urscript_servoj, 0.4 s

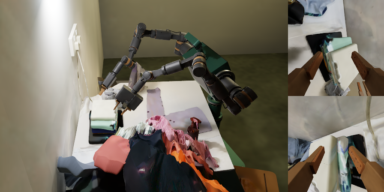R joints 39 82 141 70 60 -26 -56, 717 -127 191, 70 28 -65, -23 -78 -59, 40. L joints -81 103 64 -78 -140 32 -121, 662 123 212, 62 -5 -78, 70 -40 59, 48. Camera 996 1472 1264, -28 -77 -56, -94 34 0
servoj([0.6887, 1.4256, 2.4679, 1.2154, 1.0456, -0.4590, -0.9848]) # right
rq_move(114) # right
servoj([-1.4134, 1.8019, 1.1095, -1.3645, -2.4424, 0.5546, -2.1160]) # left
rq_move(85) # left

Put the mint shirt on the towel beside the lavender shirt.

servoj([0.6613, 1.4337, 2.4526, 1.1981, 0.9960, -0.4485, -0.9332]) # right
rq_move(115) # right
servoj([-1.3772, 1.8220, 1.1404, -1.3690, -2.4326, 0.5029, -2.1318]) # left
rq_move(84) # left
